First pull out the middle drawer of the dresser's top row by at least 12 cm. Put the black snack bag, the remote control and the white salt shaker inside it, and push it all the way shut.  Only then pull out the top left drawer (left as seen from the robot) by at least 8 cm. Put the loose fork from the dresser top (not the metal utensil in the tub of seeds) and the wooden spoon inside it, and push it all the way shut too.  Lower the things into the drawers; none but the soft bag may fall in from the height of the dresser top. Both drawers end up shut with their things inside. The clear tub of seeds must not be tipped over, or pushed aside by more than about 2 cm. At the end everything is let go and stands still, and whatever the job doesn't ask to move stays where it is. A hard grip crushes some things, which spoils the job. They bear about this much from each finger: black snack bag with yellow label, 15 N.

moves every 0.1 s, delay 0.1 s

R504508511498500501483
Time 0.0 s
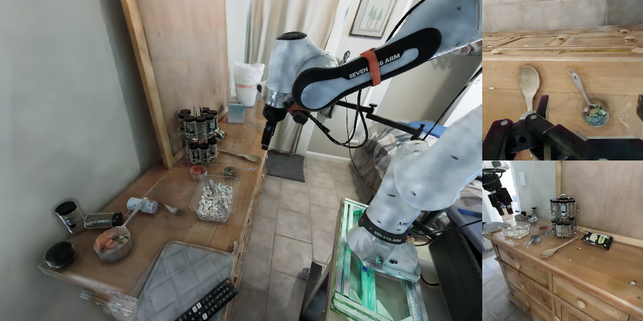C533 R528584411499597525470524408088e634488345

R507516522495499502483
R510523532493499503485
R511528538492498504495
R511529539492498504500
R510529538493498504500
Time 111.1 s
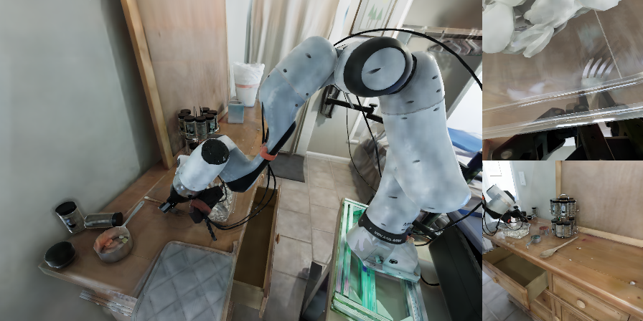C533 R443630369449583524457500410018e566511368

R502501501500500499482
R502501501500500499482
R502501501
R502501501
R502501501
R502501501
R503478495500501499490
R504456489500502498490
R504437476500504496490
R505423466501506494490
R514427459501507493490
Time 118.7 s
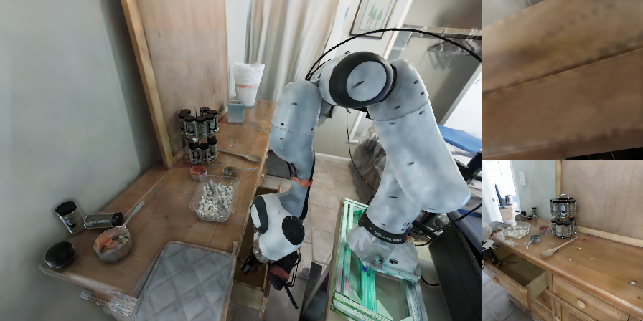C533 R515683351474593525441504420018e559519368

R493498497
R493496497
R494496497
R494496497
R495496498
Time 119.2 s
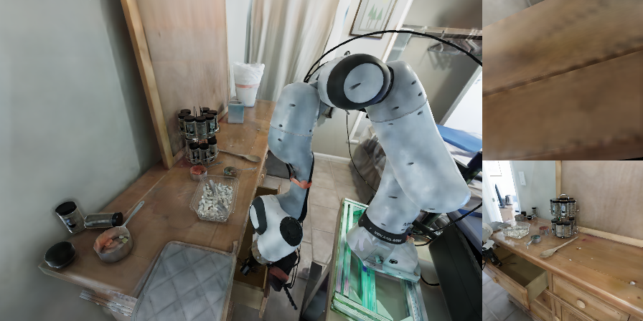C533 R514684350474593524441504419018e559519368

R496497499
R498497501
R500498501
R500498501
hold
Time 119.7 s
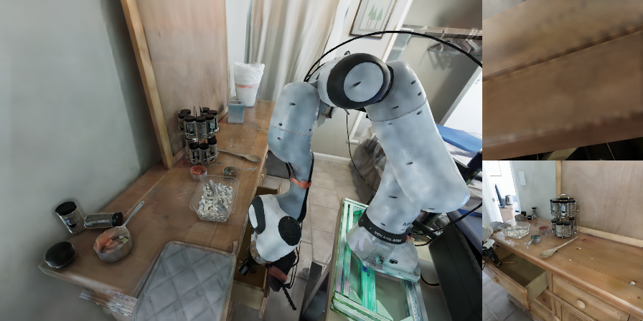C533 R513683350474594524441504419018e559519369

hold
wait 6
R501499501500500501540
R501499501500500501540
R501499500500500500540
R501499500500499500540
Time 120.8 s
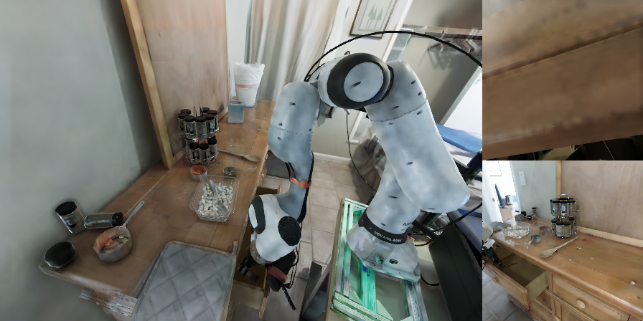C533 R513683350474593524441504419036e559519369

R502499500500499500540
R502500500500499500535
R502500500500500500526
R501500500500500500517
R500500500500500501509
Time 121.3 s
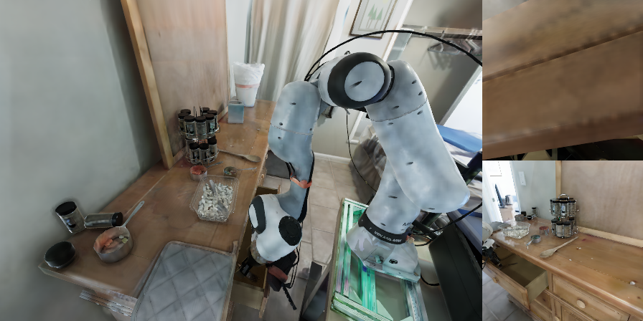C533 R513683350474593524441504419080e559519369

hold
hold
hold
hold
hold
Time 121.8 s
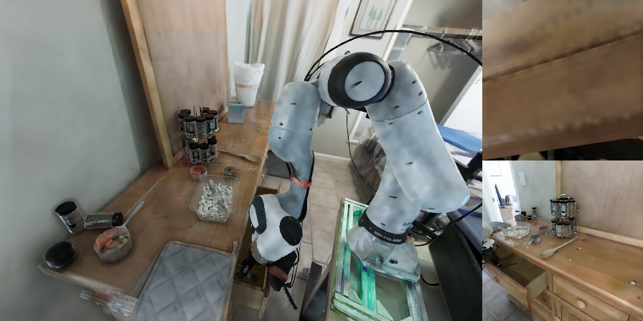C533 R513683350473593524442504419080e559519369

hold
hold
R507478502501498497500
R515456504502497495500
R523437512506490493500
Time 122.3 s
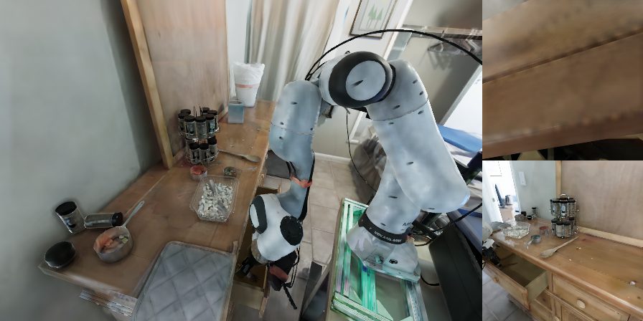C533 R514680351474593525441506419080e563515368

R527426519508484492500
R530425528510481491500
R532429535510480489500
R530440539507484488500
R527450539503489487500
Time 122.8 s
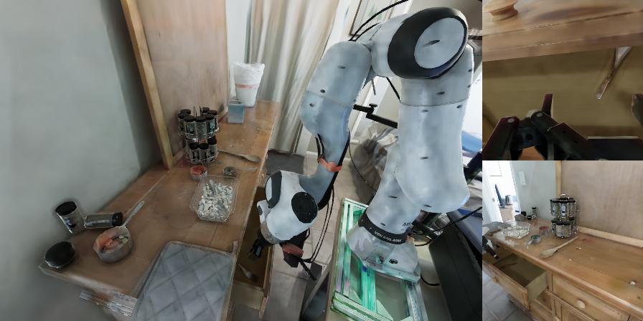C533 R523657360480592533460523411080e582498362

R522460539499495487500
R517468538495499488500
R513472538492501490500
R509475538491502491500
R506475538491501494500
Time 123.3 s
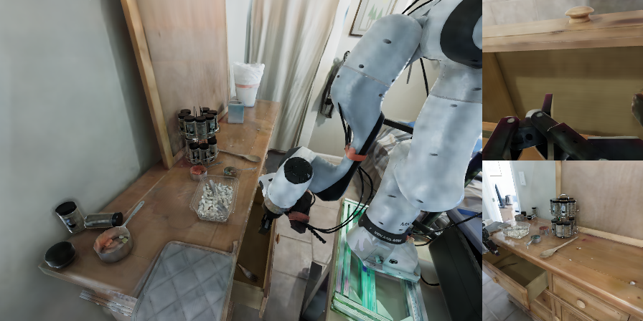C533 R531645376496595532463528411080e599490360

R504474538492500496500
R502472539493498498500
R502471541493497499500
R501470542494497500500
R500470543494497501500
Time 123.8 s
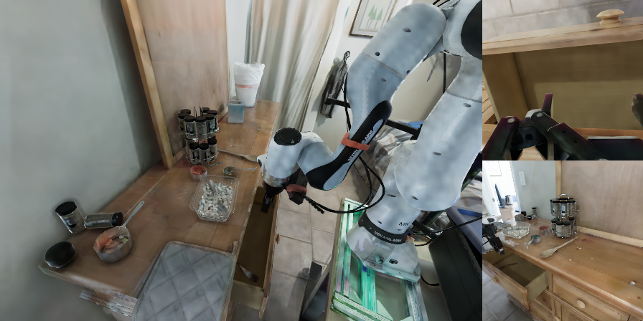C533 R534637390501597523463522410080e609488358

R499470542494497503500
R497471543494497505500
R495471544494498507500
R494471545494498508500
R491471546494498509500
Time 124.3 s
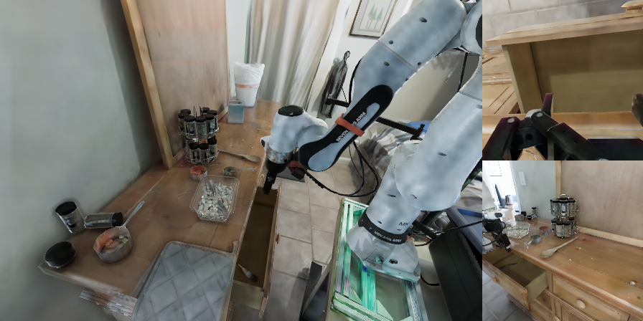C533 R536628404496599516463514408080e617487357

R488472547494498510500
R486473548495498511500
R485475549496498511500
R484476550498498512500
R484478552499498513500
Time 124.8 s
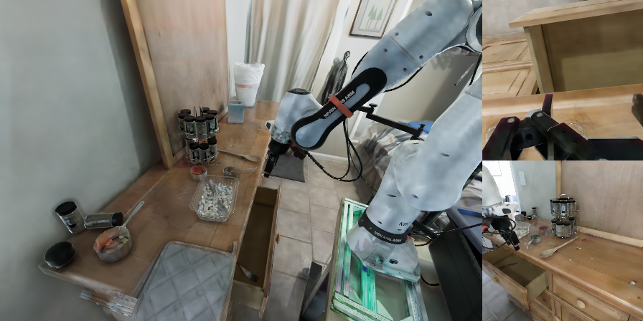C533 R535620419486599509461503408080e621487359

R484480554501498513500
R484482556502499513500
R485485556504499512500
R486488554505499511500
R487492549506499509500
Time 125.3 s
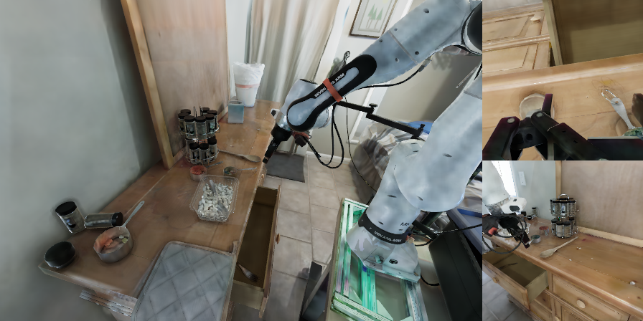C533 R534613434471595508461496408080e622487362

R488495540506499506500
R489496536506499505500
R489496535506499504500
R490496535506500504500
R491496534506500503500
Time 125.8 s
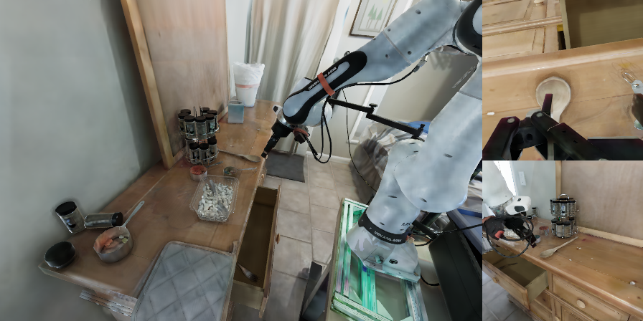C533 R533612440465593510462495408080e621487364

R492497533506500503500
R493497532507500503500
R493497532507500503500
R493497532507500503500
R494497529506500502500
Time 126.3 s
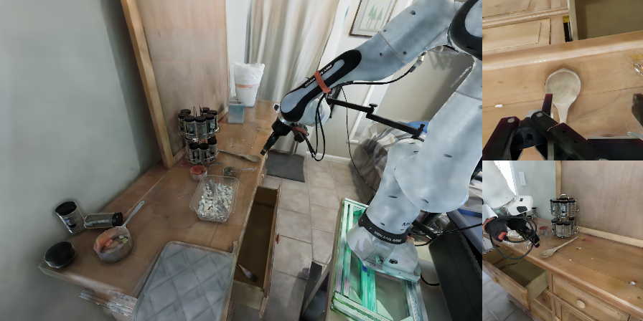C533 R532612444462592512461496408080e619487365

R494497527505500501500
R494497525505500501500
R494497523505500501500
R495498522505500500500
R495498522505500500500
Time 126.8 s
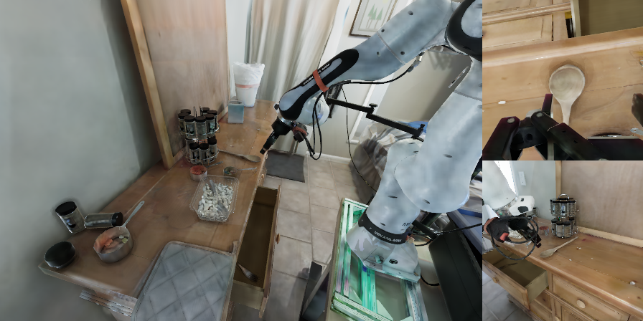C533 R531611446461591513461497408080e618487366

R496499519504500500500
R497500513503500500500
R498501507
R499500502
hold
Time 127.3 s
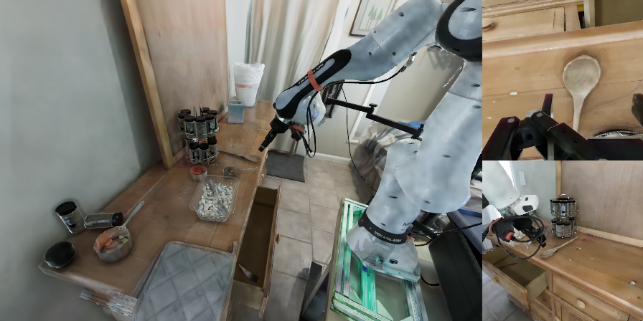C533 R530611451461591516461500408080e615488367

R501499498
R501498498
R501498498
R501498498
R501498498
R501498498
R501498498
R501498498
R495511501
R490525504
R490525504
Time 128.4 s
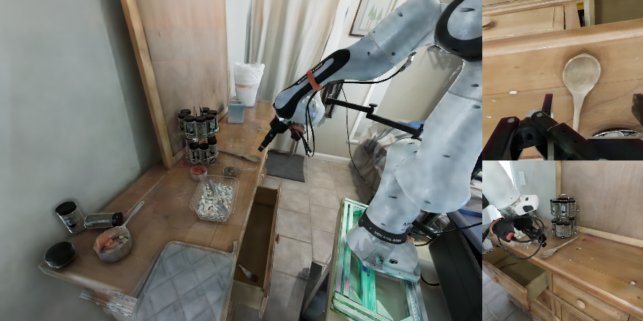C533 R529612450459590516461498408080e612488368

R487531509
R486532513502499497500
R485532514502499497500
R487526513502499497500
R488524511502499497500
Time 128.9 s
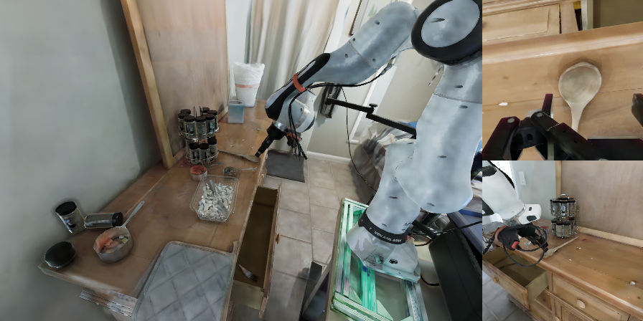C533 R526621451459590515461498408080e603490370

R489521510
R490519510
R491518510
R492517509
R493517509
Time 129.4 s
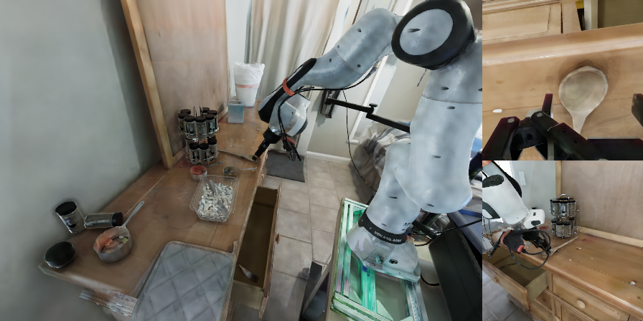C533 R524625452460590515462499408080e596493371

R493517508
R493516508
R494513508
R495511507
R496509506
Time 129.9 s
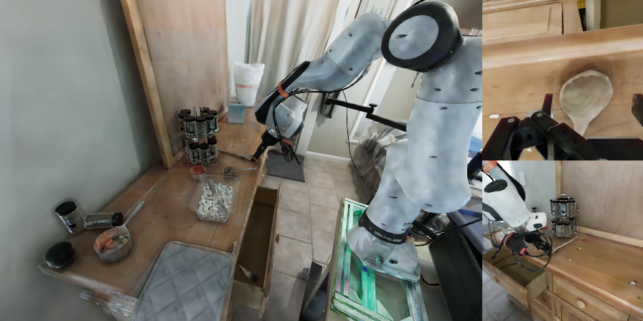C533 R523628453460590516462499407080e593494373

R497508506
R497507506
R497507505
R497506505
R498505503
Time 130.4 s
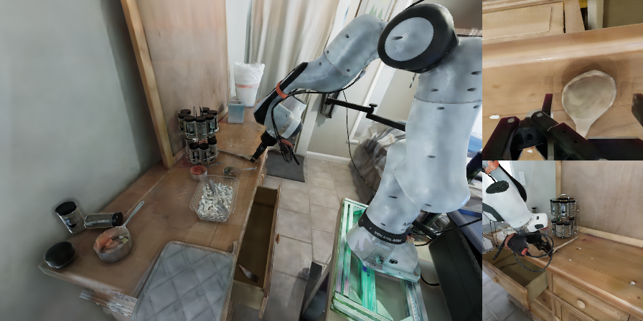C533 R522629454461591516462500407080e591495373

R499503502
hold
hold
R500498499
R500498499
